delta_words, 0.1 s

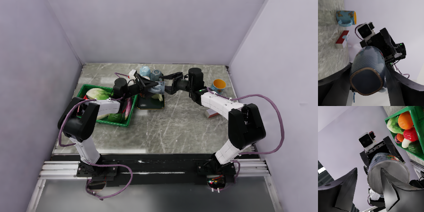R 28 615 519, -81 29 51, -3 85 -52, 50. L -5 640 503, 88 2 48, 1 -100 2, 65. Camera 863, 2 86 51, 100 -2 0

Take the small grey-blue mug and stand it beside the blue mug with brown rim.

R left 1 up 1 away 2 tipaway 0 close 4 L right 0 close 41
